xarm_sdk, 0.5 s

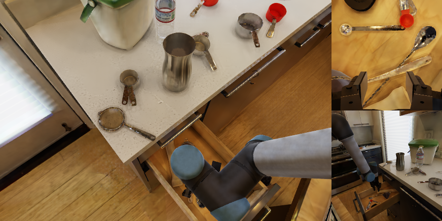R 524 113 -207, -8 -15 -98, -53 84 -9, 44. Camera 488 268 552, 35 -29 -89, -64 -77 0
arm.set_servo_cartesian([524.0, 113.0, -207.2, -175.1, -8.7, -148.6])
arm.set_gripper_position(439)

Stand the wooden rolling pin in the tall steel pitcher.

arm.set_servo_cartesian([561.0, 119.4, -228.2, -176.3, 7.2, -181.1])
arm.set_gripper_position(443)
